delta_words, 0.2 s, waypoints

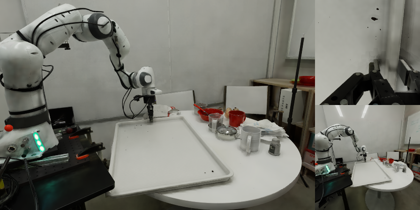R -65 436 1135, 3 98 -19, -14 19 97, 35. Camera 459, -2 28 96, 100 5 0

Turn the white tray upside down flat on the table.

R right 0 tipaway 0 close 1
